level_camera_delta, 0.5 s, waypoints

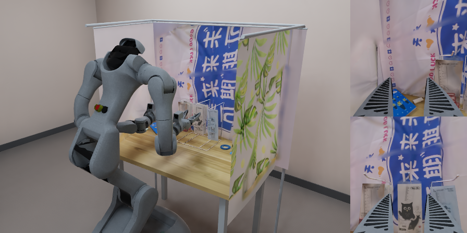R 119 677 1925, 53 -19 82, 84 0 -54, 85. L -89 688 2025, 35 3 94, 94 0 -35, 85. Camera 915, 0 34 94, 100 0 0

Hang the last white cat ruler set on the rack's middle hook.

R451524436477503516501 L500500500500500500501
